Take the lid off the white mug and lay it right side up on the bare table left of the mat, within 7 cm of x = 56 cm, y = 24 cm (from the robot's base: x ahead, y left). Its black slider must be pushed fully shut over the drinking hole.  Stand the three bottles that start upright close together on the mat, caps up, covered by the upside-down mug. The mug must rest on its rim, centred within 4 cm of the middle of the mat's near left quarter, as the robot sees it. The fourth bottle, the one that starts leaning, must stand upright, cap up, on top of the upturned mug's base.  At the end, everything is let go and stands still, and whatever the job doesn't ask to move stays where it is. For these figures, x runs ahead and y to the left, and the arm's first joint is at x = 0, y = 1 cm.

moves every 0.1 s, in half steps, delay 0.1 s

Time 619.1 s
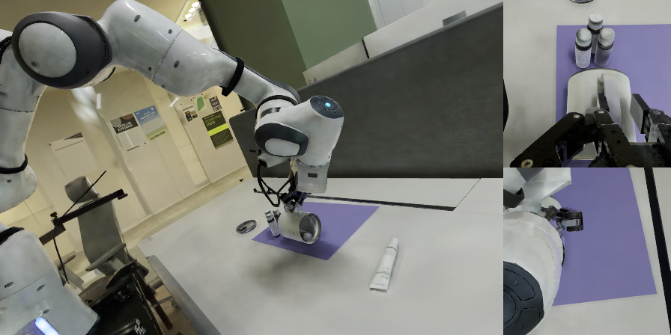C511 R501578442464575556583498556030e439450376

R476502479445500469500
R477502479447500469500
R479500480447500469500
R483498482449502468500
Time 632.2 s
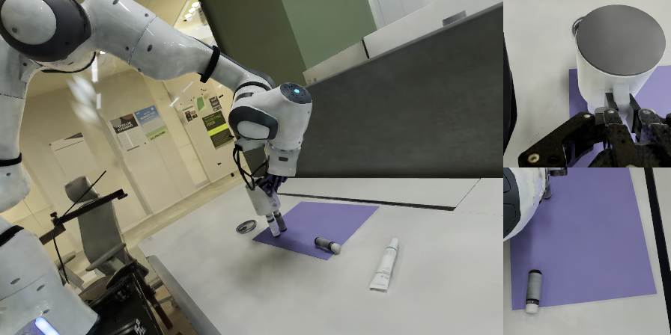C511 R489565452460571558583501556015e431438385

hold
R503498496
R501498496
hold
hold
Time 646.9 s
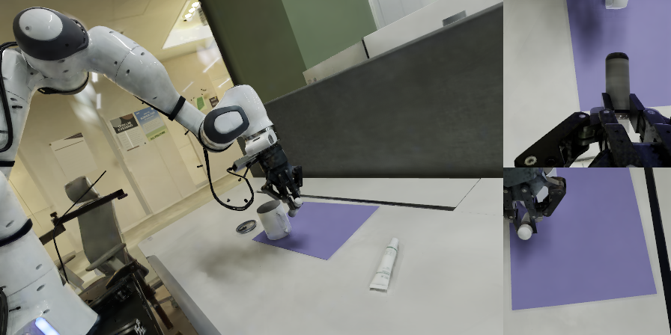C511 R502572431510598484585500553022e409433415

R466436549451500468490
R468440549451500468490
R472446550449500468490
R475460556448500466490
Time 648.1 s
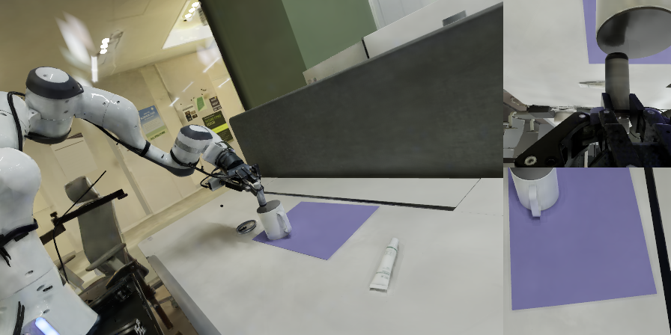C511 R481561455541563434584502554022e375449442

R515492539477496479490
R514498533483496482490
R515502527487496485490
R514504523488498488490
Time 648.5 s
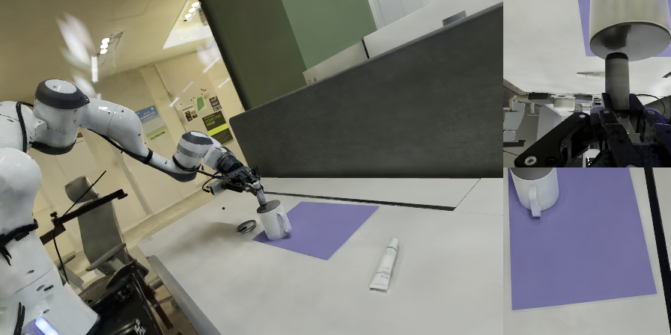C511 R481562459544556430584502555022e373456446

R512506521488498488490
R512510521490498488490
R510514520492498490490
R511512518494498491490
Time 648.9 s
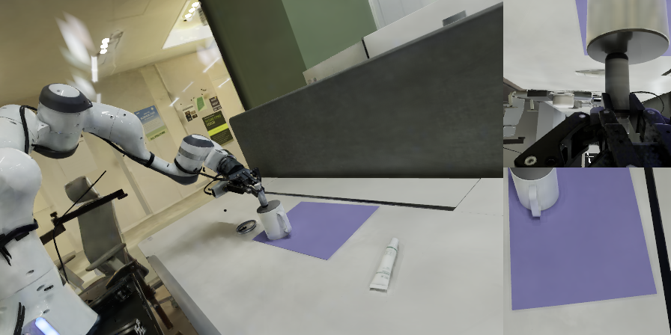C511 R481564459546554429583502555022e373458447

R511506518494498491490
R511504518493500493490
R511504518495498493490
R511504518495498493490
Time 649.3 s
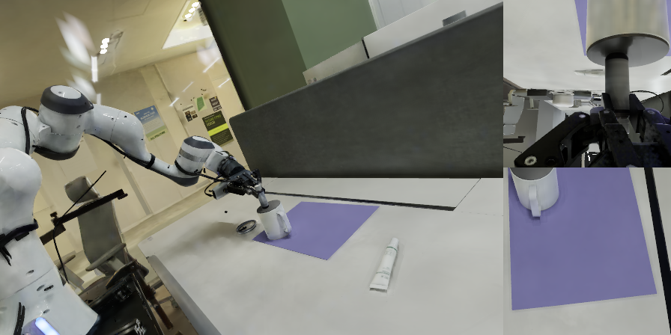C511 R481564459546553429583502555022e373459447

R511504518495498493490
R509504518495500493490
R509504516
R508504512
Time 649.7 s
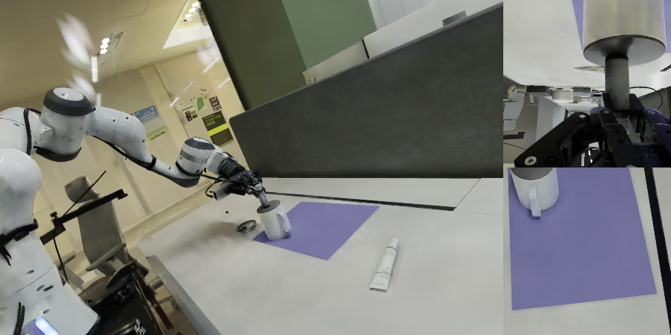C511 R482564460547551428584501555022e373461447

R505504507
R501504504
R498504502
R496504499
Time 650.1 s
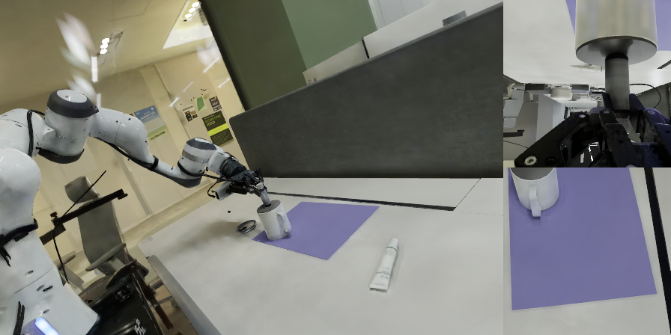C511 R483564462548549427583500555022e374463448

R496504499
R496504499
R496504499502498502528
R496504499502498502528
R496504499502498502528
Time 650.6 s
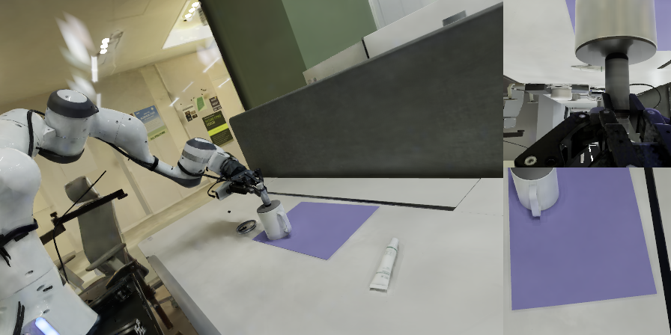C511 R483565462548550428583500555026e374463448

R500498498502500500520
R505492497500500498511
R505490495
R505490497
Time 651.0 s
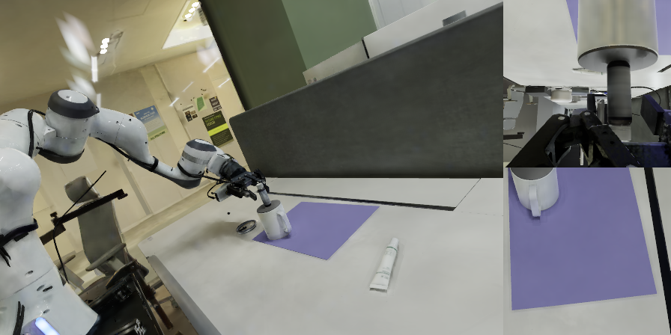C511 R482566462548550428583500555050e374463448

R503490496
R501492496
R498494498
R496496499
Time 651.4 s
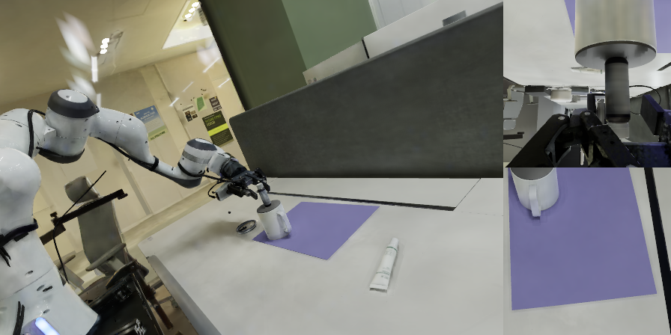C511 R483565462548550428583500555050e374463448

R496496499
R496496501
R482484519
R470472539
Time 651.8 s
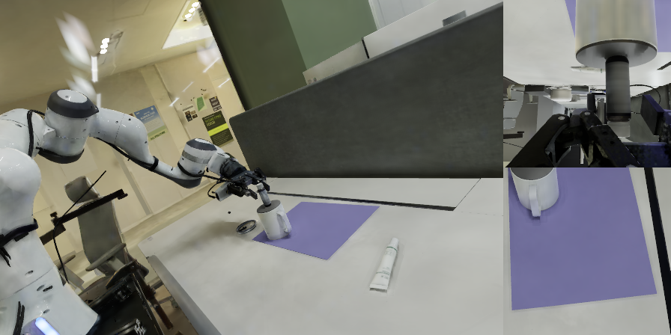C511 R483565462548550428583500555050e374463448

R461460554
R453450562
R453446564
R453448564
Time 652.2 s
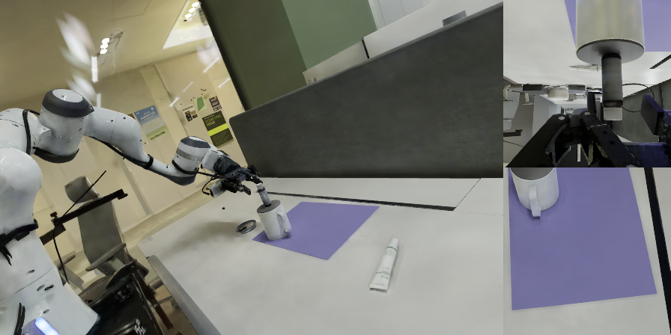C511 R478560469550550429582499557050e371461448

R467464545497504504500
R479480526497506504500
R488494510497506506500
R493500503497506506500
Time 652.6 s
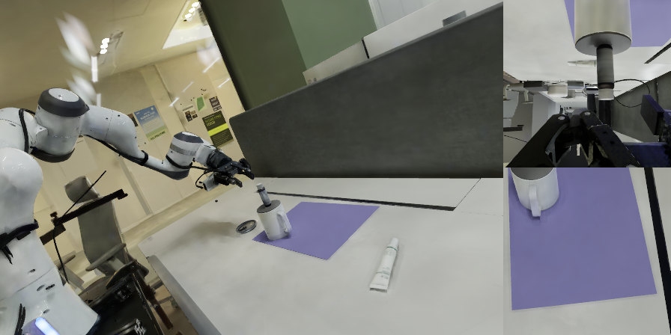C511 R474555476551550430582498557050e369460447

R494502501497506506500
R493502503497506506500
R495506505499504506500
R499508506
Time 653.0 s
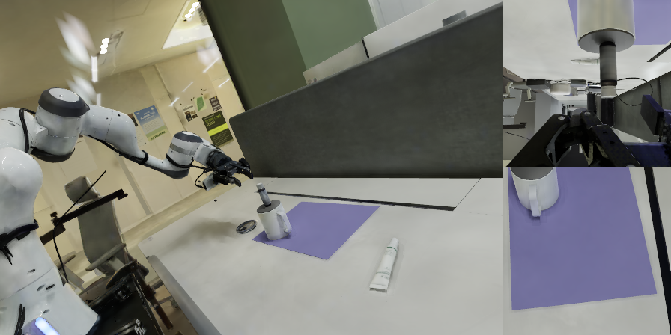C511 R473554476549549428583499556050e369460447

R501506504
R502504500
R500504500
hold
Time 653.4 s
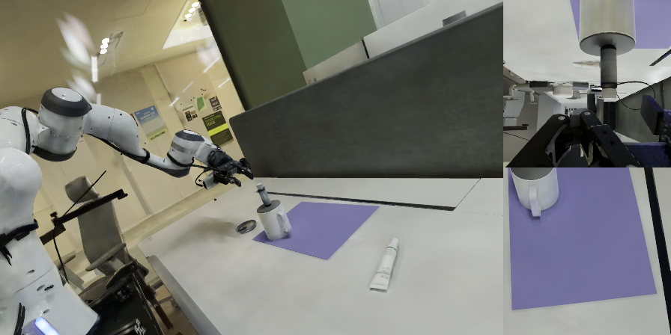C511 R473554476547551428583500555050e371460447

hold
hold
hold
hold
